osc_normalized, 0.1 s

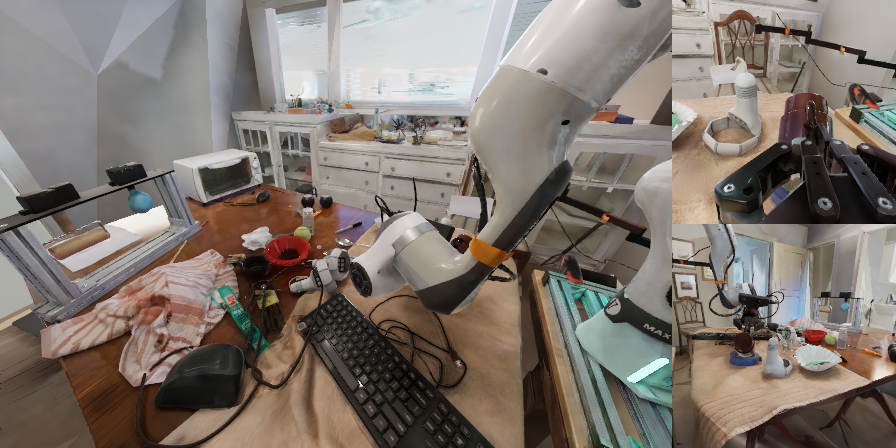R 359 -46 122, -37 -90 -23, -93 36 9, 9. Camera 360 544 498, 46 -73 -51, -85 -52 -2

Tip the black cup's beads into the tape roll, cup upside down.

[0.000, 0.000, 0.000, 0.000, 0.000, 0.000, 1.00]
